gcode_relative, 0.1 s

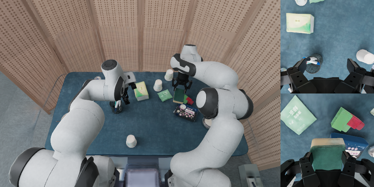R 564 -252 147, -41 5 -91, -19 -98 3, 57. L 418 109 287, 12 -13 -98, -94 -34 -6, 85. Camera -98 -4 1145, 53 3 -85, 4 -100 -1

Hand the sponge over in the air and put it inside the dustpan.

T1 G91 G1 X9.7 Y-21.7 Z-4.9 A0.1 B0.0 C6.9 S16.6
T2 G91 G1 X-0.2 Y0.0 Z0.3 A0.0 B0.0 C0.0 S84.8
